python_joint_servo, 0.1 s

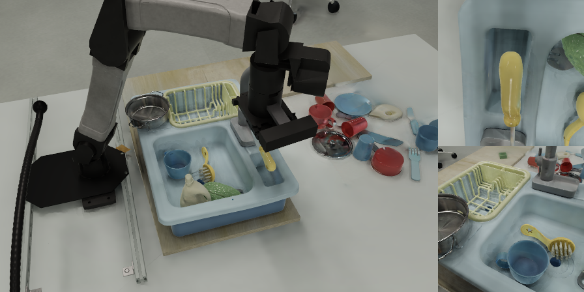R joints -30 112 108 -87 -8 55, 323 -119 172, 6 13 -99, -99 -8 -7, 2. Camera 81 -704 701, 21 70 -68, 96 -29 0
arm.servo_j([-0.527, 1.954, 1.889, -1.521, -0.142, 0.961])
arm.gripper.move(0.002)

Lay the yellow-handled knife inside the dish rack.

arm.servo_j([-0.530, 1.946, 1.889, -1.516, -0.141, 0.964])
arm.gripper.move(0.000)
